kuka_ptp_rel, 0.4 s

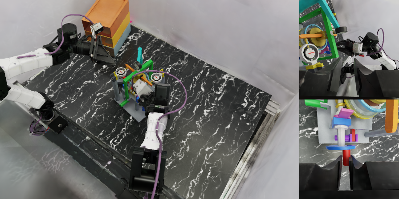R joints 29 79 53 -22 -24 -50, 297 -94 141, 34 65 -68, 93 -16 32, 15. L joints -8 65 46 10 48 -61, 294 111 298, 54 -84 -11, -27 -29 92, 26. Camera -167 -423 1105, 42 31 -85, 60 -80 1

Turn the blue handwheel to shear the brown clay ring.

R: PTP_REL {A1 0.13, A2 0.11, A3 0.38, A4 -0.59, A5 0.25, A6 -0.26}
R: GRIP(8.3)
L: GRIP(25.9)
